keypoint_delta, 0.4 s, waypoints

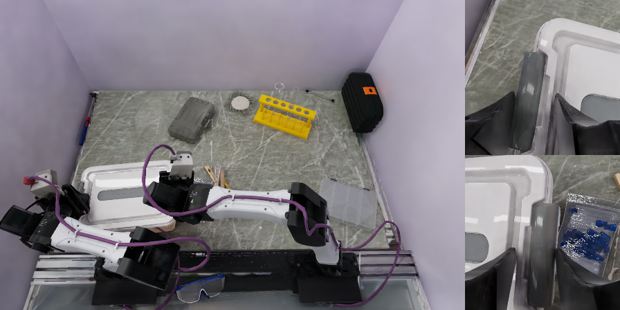R -164 803 366, -30 57 76, 95 25 19, 43. L -441 802 332, -13 46 88, 95 -20 25, 43. Camera 965, 2 86 52, 100 -2 0

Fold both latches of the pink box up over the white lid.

R498505499489497500519499507 L500501500510501502482506491
